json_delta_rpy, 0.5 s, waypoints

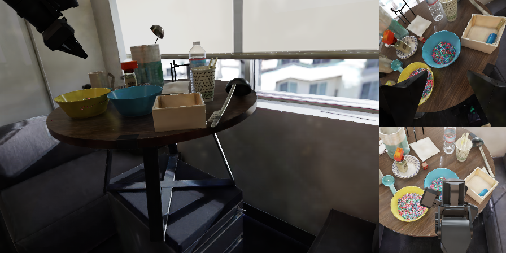R 390 -40 211, 65 -3 -76, -37 -88 -28, 64. Camera 62 -620 226, 73 57 -37, 59 -81 -8

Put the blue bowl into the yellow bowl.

{"arm": {"position": {"x": 47.2, "y": -40.3, "z": -71.7}, "rotation": {"roll": 18.4, "pitch": 13.0, "yaw": -21.9}, "grip": 0.50}}
